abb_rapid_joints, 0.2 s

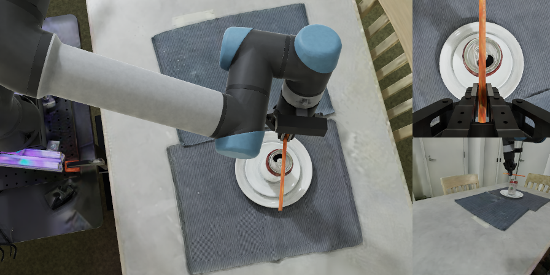R joints -201 -62 83 -113 -107 84, 652 -182 193, -8 -28 -96, -96 26 0, 8. Camera 439 -363 1132, 4 21 -98, 98 -18 0
MoveAbsJ [-200.9,-61.6,83.0,-113.0,-107.0,84.1], vmax, fine, tool0;
g_MoveTo 7.6;

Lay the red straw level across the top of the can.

MoveAbsJ [-198.4,-59.5,85.4,-117.5,-114.4,86.1], vmax, fine, tool0;
g_MoveTo 0.1;
